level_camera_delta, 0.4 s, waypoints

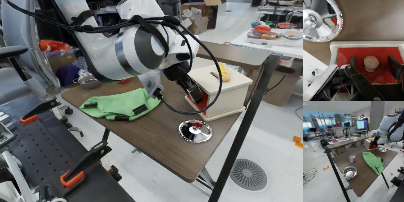R 115 338 492, 47 87 16, -33 1 94, 55. Camera 393, -4 58 82, 100 6 0

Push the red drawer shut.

R501500500500500500499
